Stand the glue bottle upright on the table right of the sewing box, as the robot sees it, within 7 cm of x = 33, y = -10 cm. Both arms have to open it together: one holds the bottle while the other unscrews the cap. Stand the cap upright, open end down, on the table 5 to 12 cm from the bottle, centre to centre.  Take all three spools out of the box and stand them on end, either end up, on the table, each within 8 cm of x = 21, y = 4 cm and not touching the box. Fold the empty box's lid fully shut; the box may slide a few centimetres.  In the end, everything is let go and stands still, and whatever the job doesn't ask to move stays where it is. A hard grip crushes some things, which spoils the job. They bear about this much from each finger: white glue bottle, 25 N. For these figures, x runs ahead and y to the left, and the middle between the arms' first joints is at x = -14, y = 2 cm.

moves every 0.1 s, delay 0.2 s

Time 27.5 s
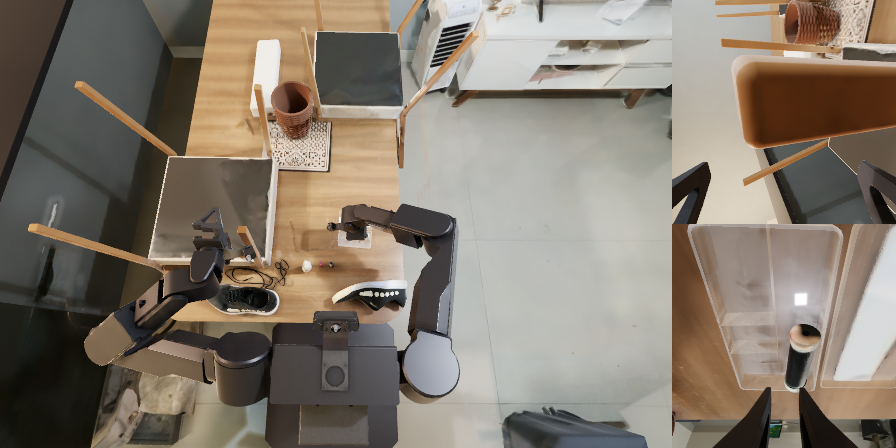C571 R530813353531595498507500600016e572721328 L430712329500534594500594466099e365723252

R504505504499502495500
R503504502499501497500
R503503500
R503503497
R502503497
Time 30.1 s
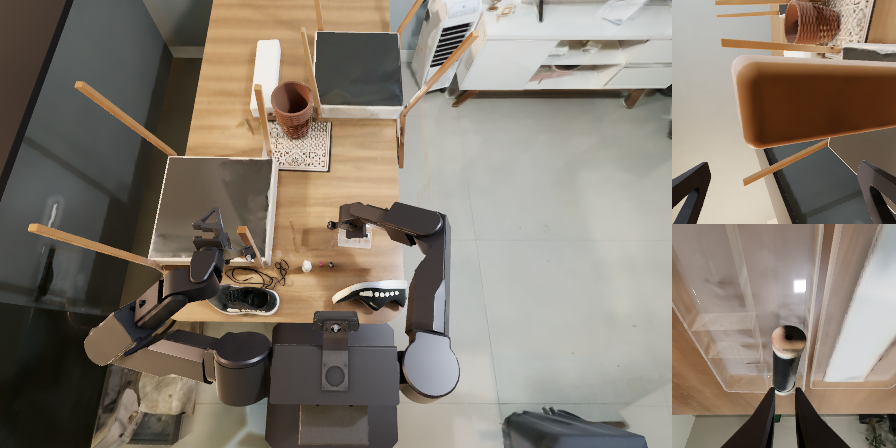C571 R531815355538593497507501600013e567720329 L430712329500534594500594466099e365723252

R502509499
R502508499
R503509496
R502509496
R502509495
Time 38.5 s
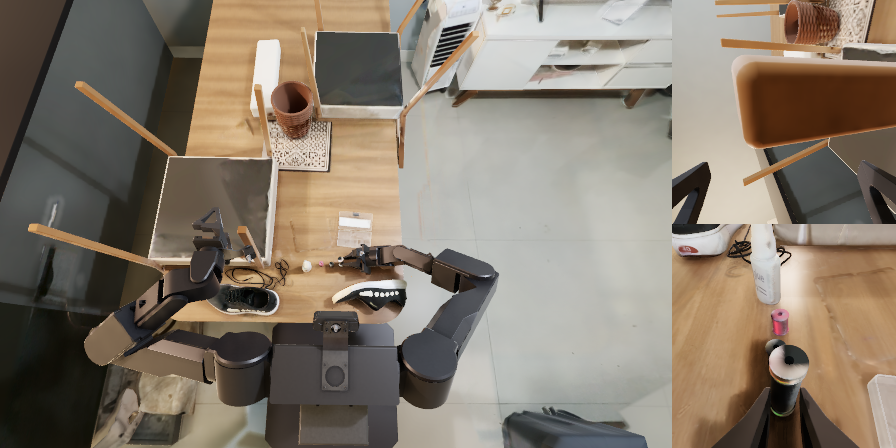C571 R511817327411546500500501600022e609746302 L430712329500534594500594466099e365723252

R500496508
R500495507
R500495506
R506488505
R511480505
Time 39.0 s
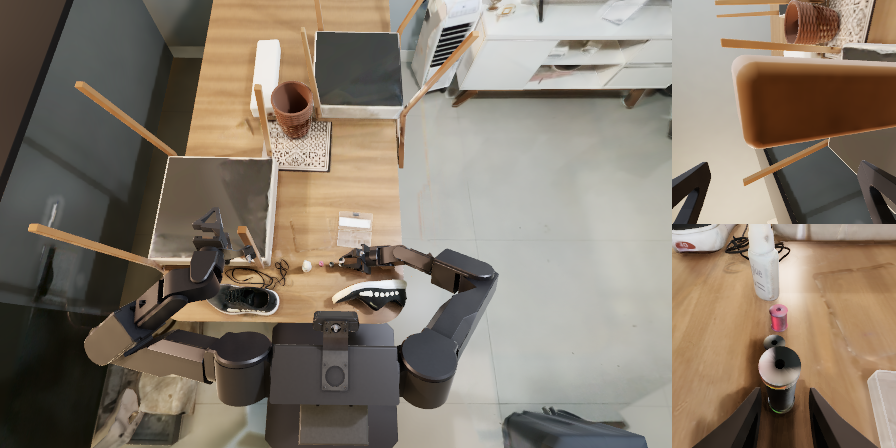C571 R512818327412547500501501600031e609746302 L430712329500534594500594466099e365723252

R516476514498507497500
R520478522495513494500e520486490
R518483523493515492500e516490490
R514486522492516493500
R513489517492514493500
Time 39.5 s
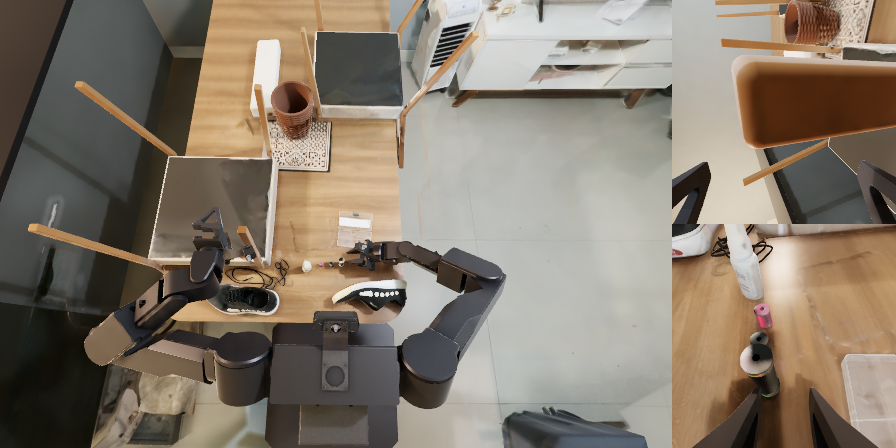C571 R517812333417555508515509598031e613742301 L430712329500534594500594466099e365723252

R515489519492515492500
R515486523493515492500
R514484523494515493500
R514486522493515493500
R514488520492515492500
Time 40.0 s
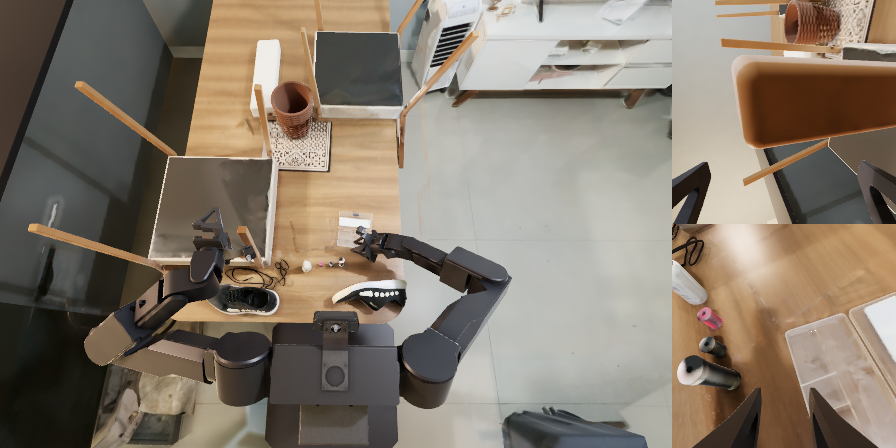C571 R522810342430569518543520588031e615740300 L430712329500534594500594466099e365723252

R513489521493515492500
R509488520493514493500
R507491518493514493500
R502493518493513494500e491502507
R500494516493513494495e489504508
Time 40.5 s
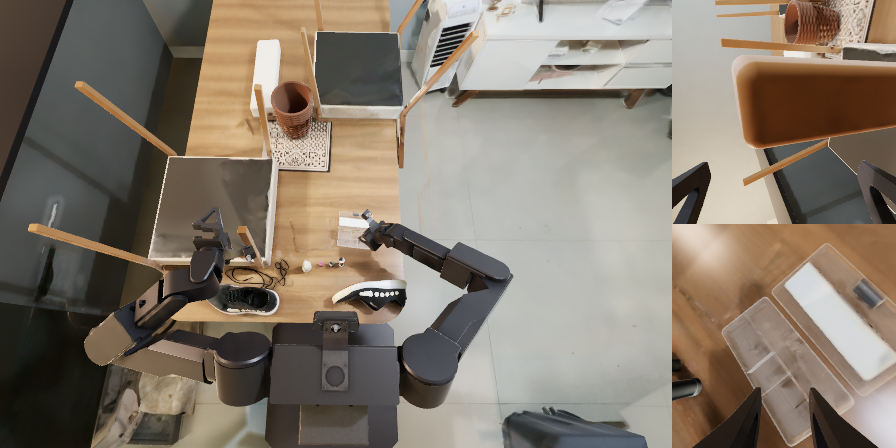C571 R531810352450583524570523568031e614738302 L430712329500534594500594466099e365723252

R503497517492515494495
R506502515491514493495
R508500520492515492500
R507496523492515492500
R506496522493515493500
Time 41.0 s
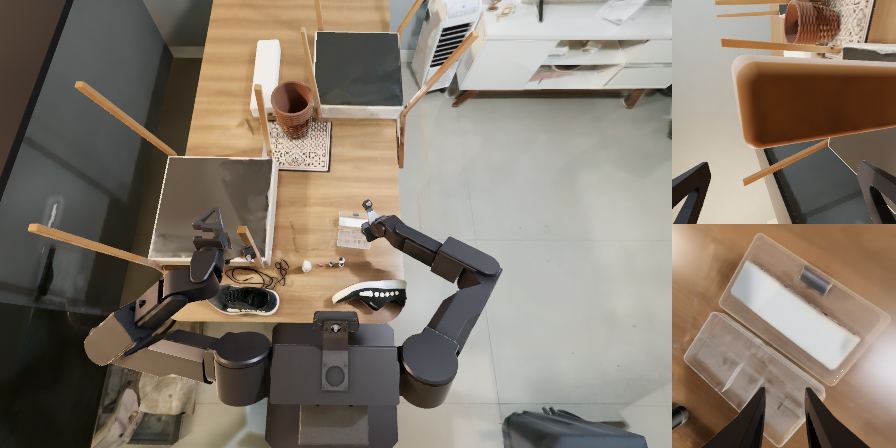C571 R534812358468593520587520544025e608739307 L430712329500534594500594466099e365723252

R507498522493515493500
R509499520492515492500
R509499522492516492495
R508498522492516492495
R509501519492515492495
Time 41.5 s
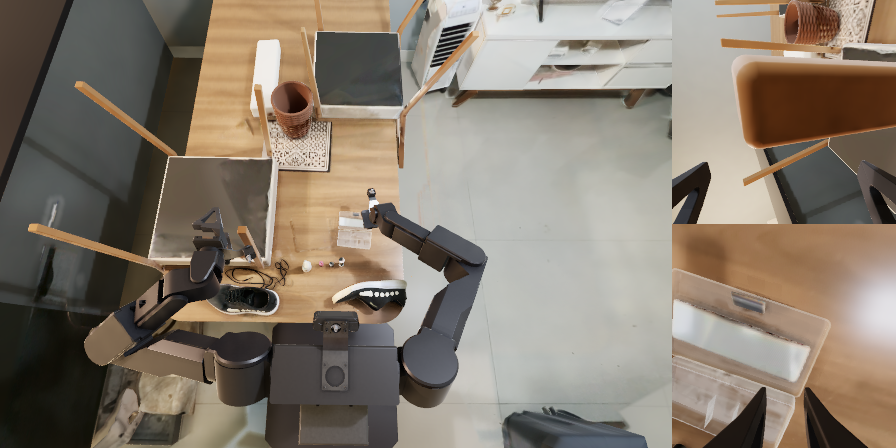C571 R538812366486598512598512516022e598738314 L430712329500534594500594466099e365723252

R509502517493513492500
R509501514494510494500
R506502510497506497500e489501505
R505503507499504498500e494503501
R503506504499503499500
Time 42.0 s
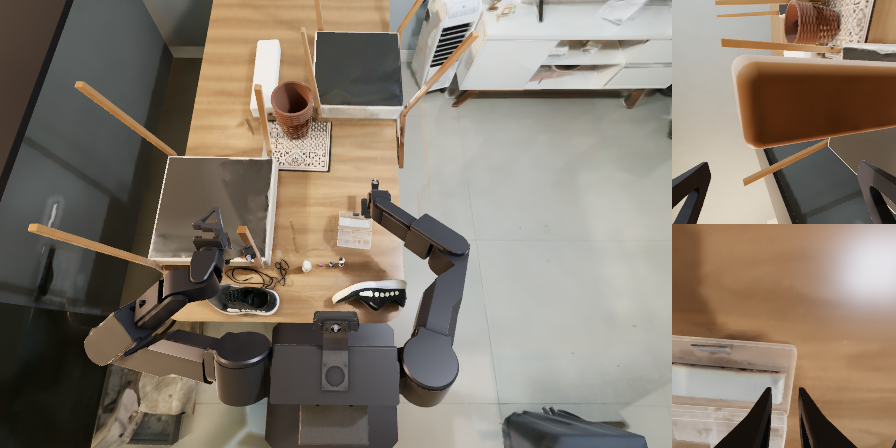C571 R541814372498600501600502497017e588737320 L430712329500534594500594466099e365723252

R501508501
R501509500498502499500
R502510498498502499500
R501508497
R501506496
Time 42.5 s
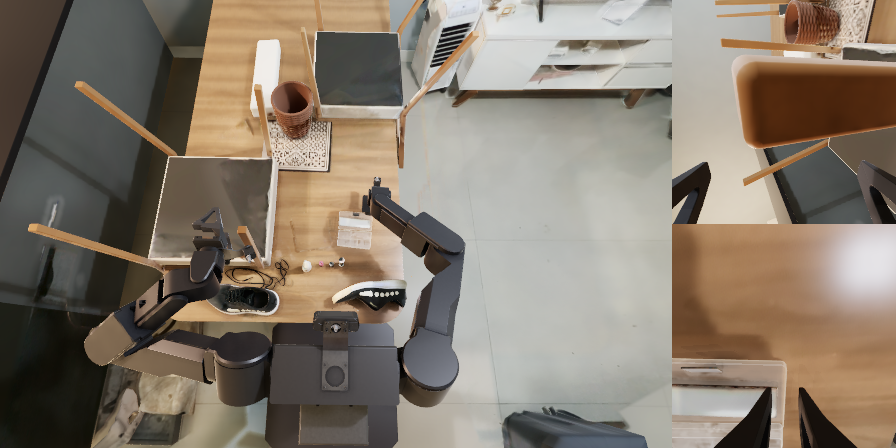C571 R542815375500600501600500493017e585737320 L430712329500534594500594466099e365723252

R501505497
R501504497
R500504497
R500502498
hold
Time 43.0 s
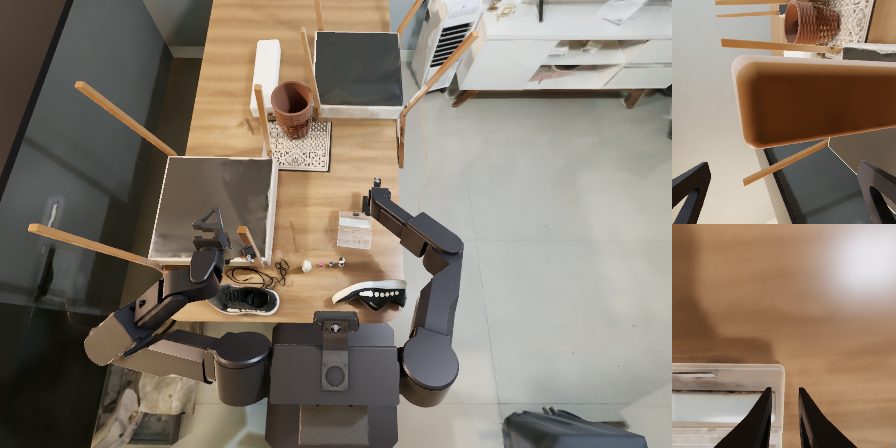C571 R542817374500600500600500493017e585738320 L430712329500534594500594466099e365723252

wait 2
R499504498499501500500
R499506496499502500500
R498508495499503500500
R498506496
R498505499
R498505501
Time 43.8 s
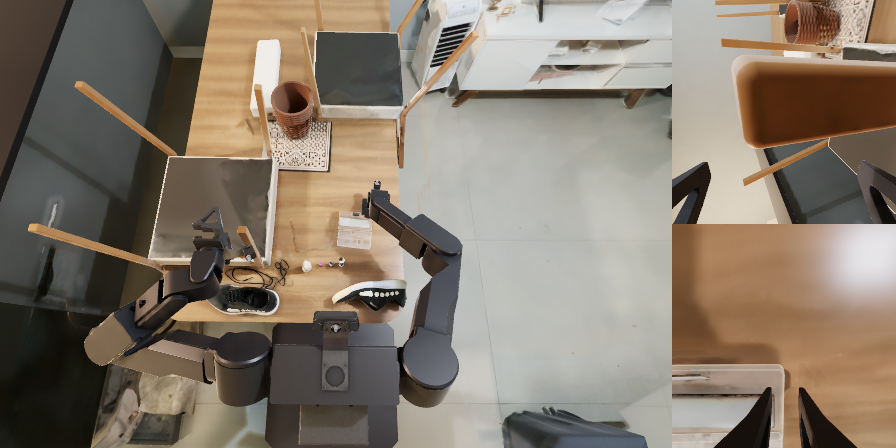C571 R542820372501600499600499491017e584740320 L430712329500534594500594466099e365723252

R499504501
R500504500
R500503501
R499502501
hold
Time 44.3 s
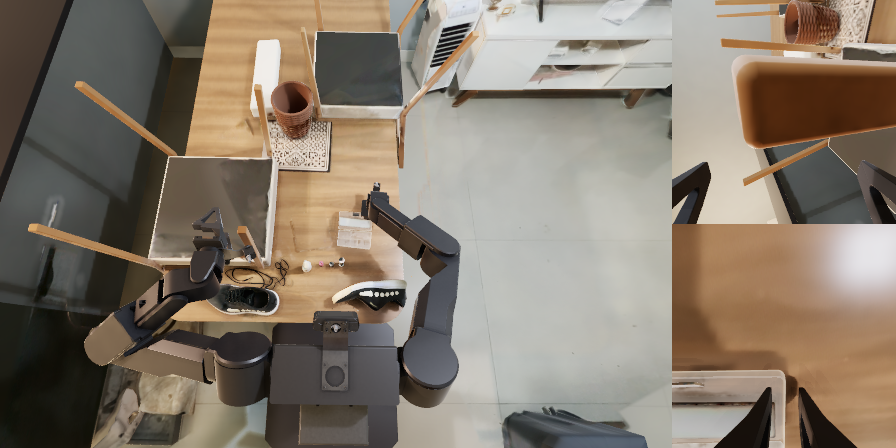C571 R542822372501600499600499490017e583741320 L430712329500534594500594466099e365723252

hold
hold
R499499501500501501495
R500500501500501501495
R500500500500500500494
R500501499500500500495
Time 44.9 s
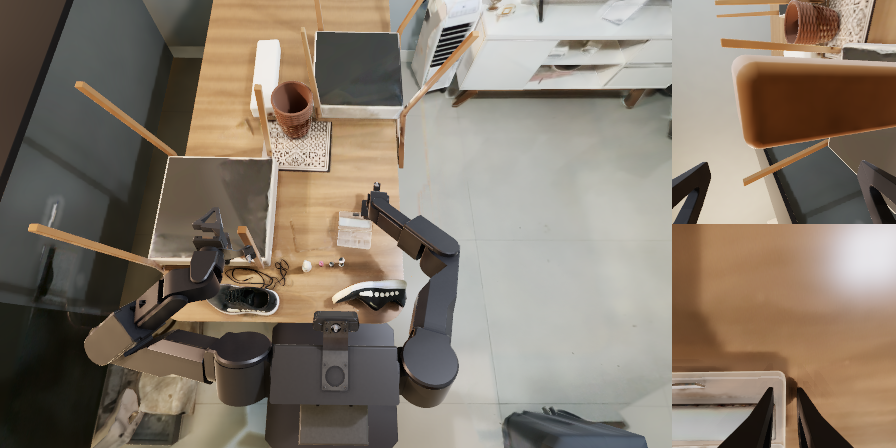C571 R542822372501600499599499490012e583741320 L430712329500534594500594466099e365723252

R500500499500500500495
R499500499500500500495
hold
hold
hold
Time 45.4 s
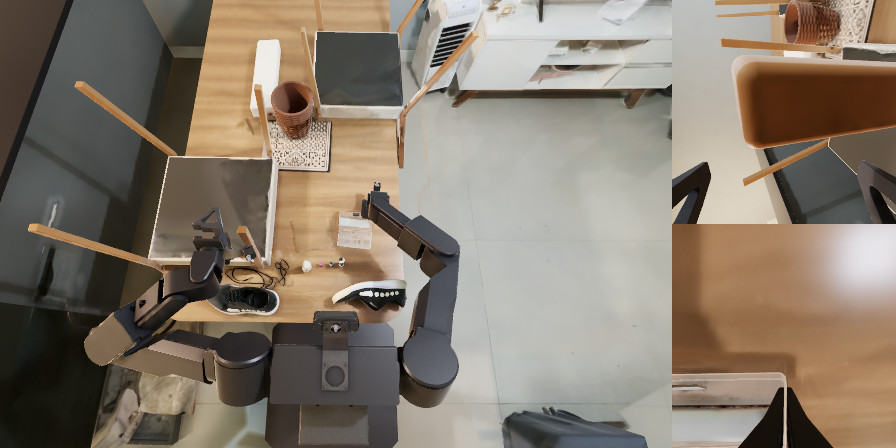C571 R542822372501600499599499490001e584741319 L430712329500534594500594466099e365723252

hold
R500500500500500500506
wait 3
R500498501504500500490
R500495501508499500499
R499492499513498500499
R504489499518498499499
R506487498519498500499
R504487496519497500499
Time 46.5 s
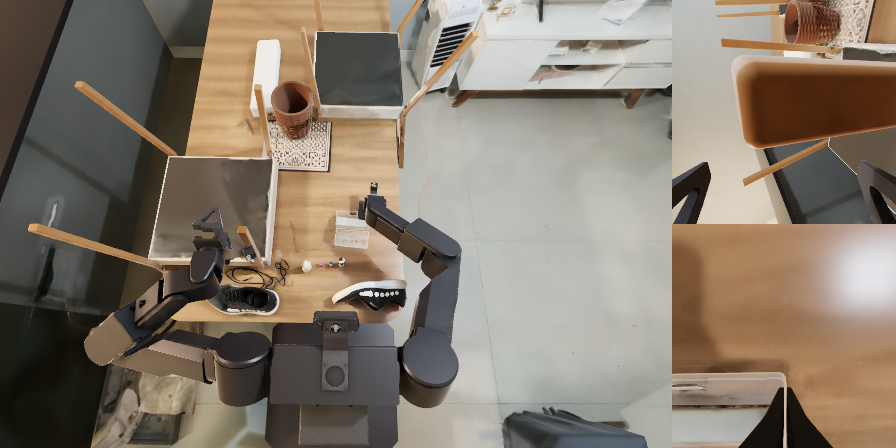C571 R539819374501598518600500491001e586744317 L430712329500534594500594466099e365723252

R502487496520497500499
R502487495520498500499
R503488494519498501499
R503489493519498501499
R505489494519498500499e515521476
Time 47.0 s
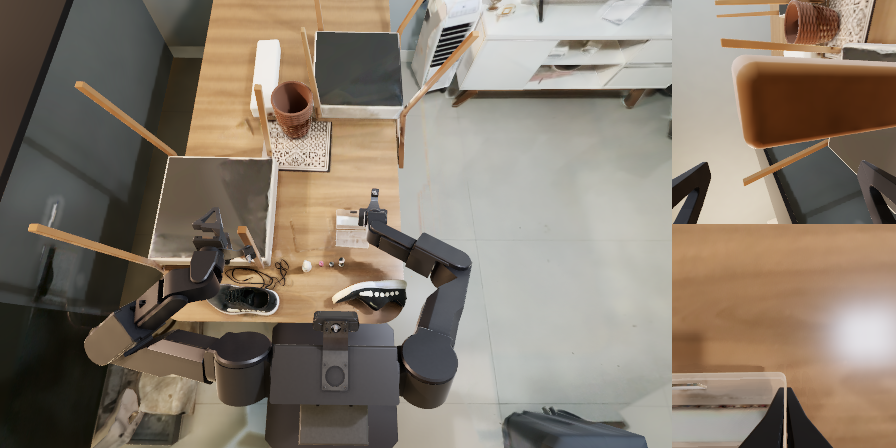C571 R538814373500586551600502496001e594751309 L430712329500534594500594466099e365723252

R504490493519498500499
R505492492517499501499
R506492493515499500499
R508494497508500500499
R508497500
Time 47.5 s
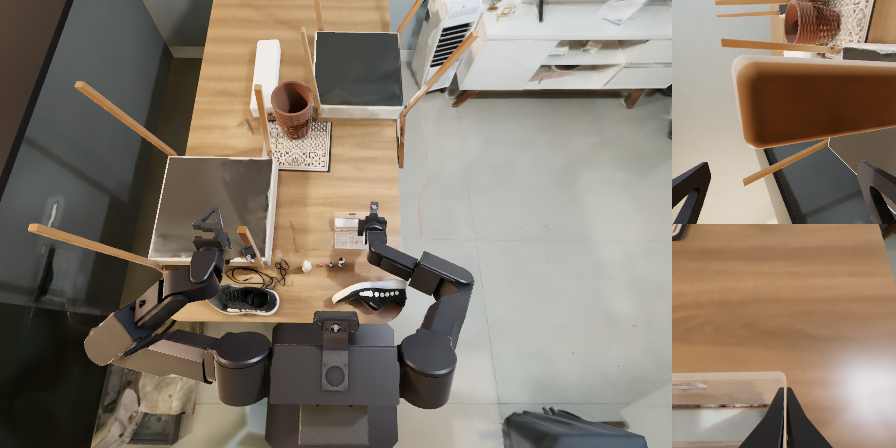C571 R537810370497565576600504501001e598760301 L430712329500534594500594466099e365723252

R509497503501501499520
R509497503501502499520
R509497503501502499516
R508497503
R508498502
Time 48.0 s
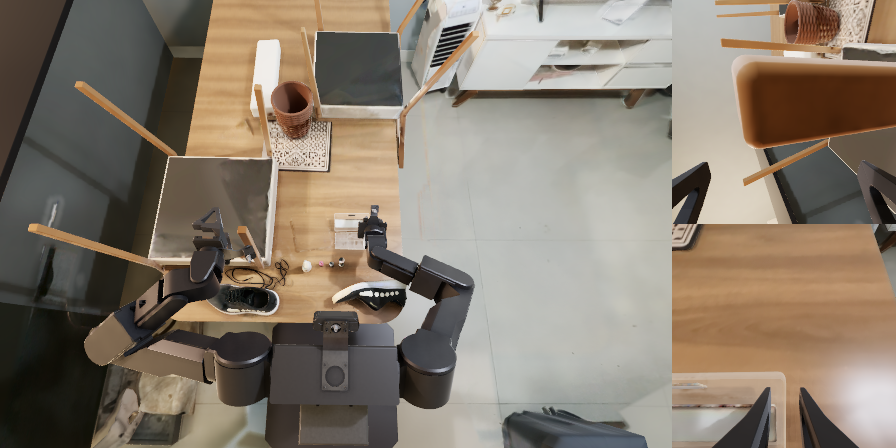C571 R537810369497564577600504501020e599761299 L430712329500534594500594466099e365723252

R506498502
R502498501
R500499500492499500500
R499500500485499500500
R501493506484499500500
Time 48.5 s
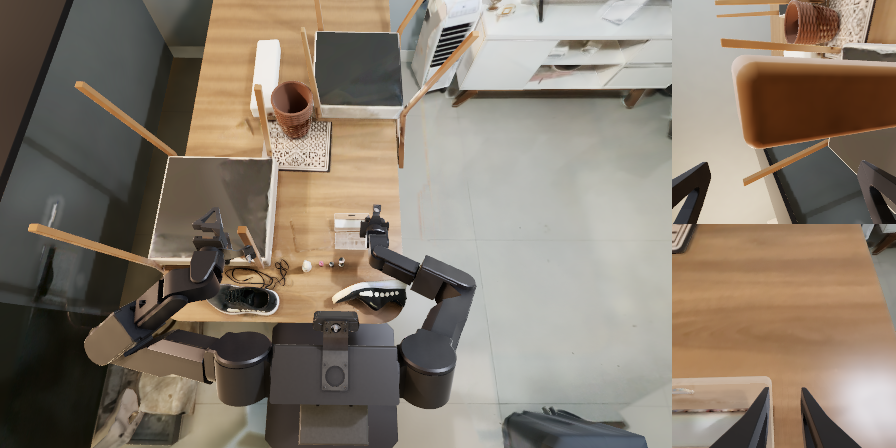C571 R539812368498568573600504500020e600759300 L430712329500534594500594466099e365723252

R501490510484500500500
R503496508483500499500
R503499506483500498500
R501498506483499498500
R499496507483499499500
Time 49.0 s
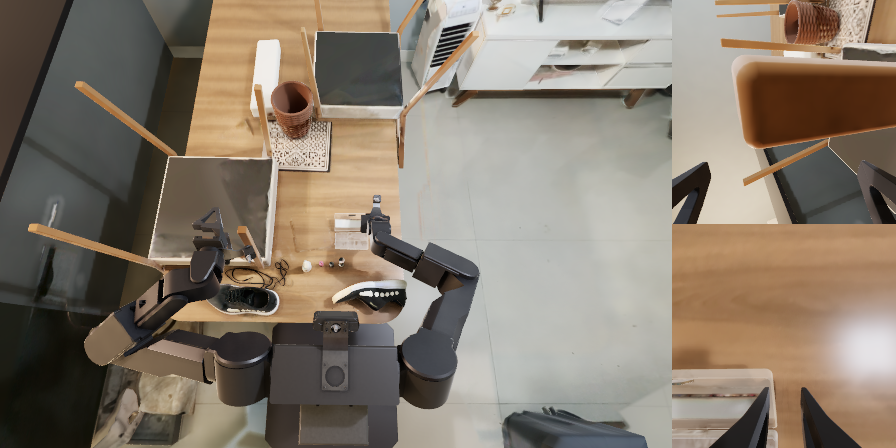C571 R540811367497588547600504499020e599750307 L430712329500534594500594466099e365723252

R496496508483500500500
R494497507483499500500e483486517
R495497507483499499500
R497498507483500499500
R497496509490501500500
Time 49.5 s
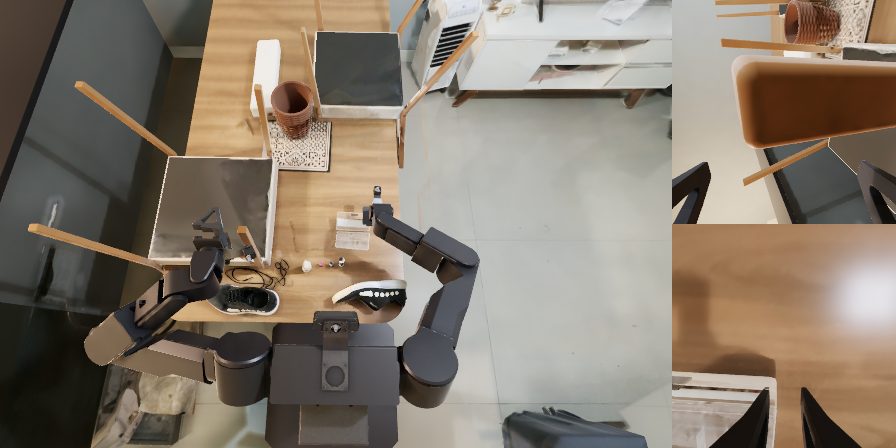C571 R541812367496599514600504500020e596742313 L430712329500534594500594466099e365723252

R497495509
R495498503
R493498502
R493498501
R493497502
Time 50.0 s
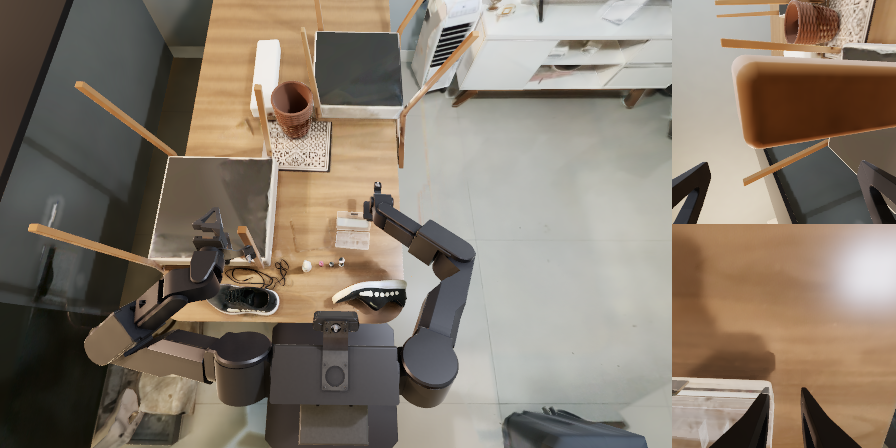C571 R542811368497600506600503498020e593740316 L430712329500534594500594466099e365723252

R494497502
R496497502
R499498501
hold
hold
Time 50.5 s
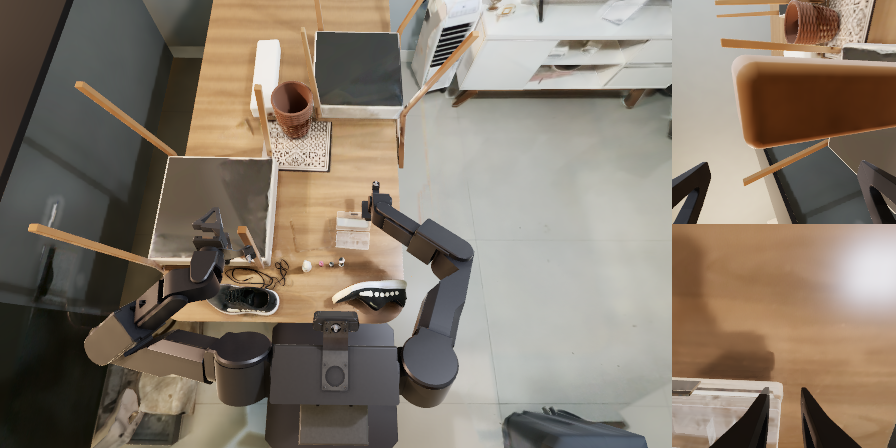C571 R540811369496600506600504499020e592739316 L430712329500534594500594466099e365723252

hold
R500500501500500500479
R500500500500500500479
R500500500500500500492
hold
hold
